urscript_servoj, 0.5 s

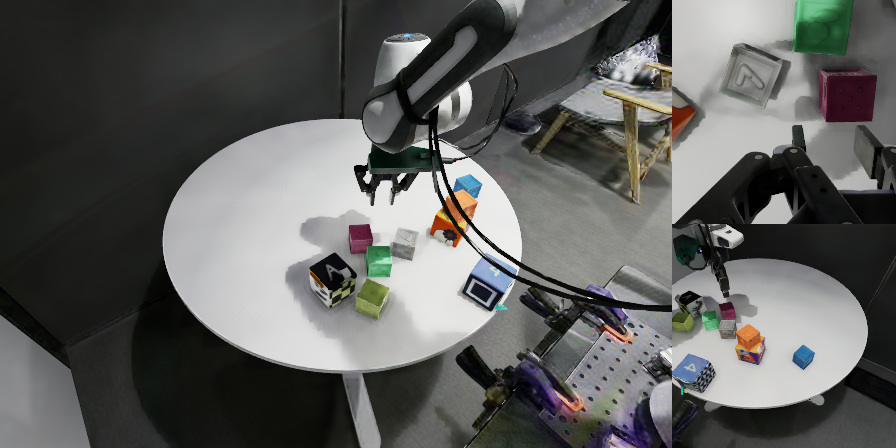R joints 11 35 -9 -111 10 145 30, 624 22 154, 1 1 -100, 56 83 1, 42. Camera 218 488 676, 55 -45 -70, -62 -78 1
servoj([0.1942, 0.6039, -0.1625, -1.9315, 0.1753, 2.5281, 0.5286])
rq_move(135)

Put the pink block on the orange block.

servoj([0.2266, 0.8151, -0.1456, -1.7595, 0.1752, 2.5608, 0.5932])
rq_move(1)
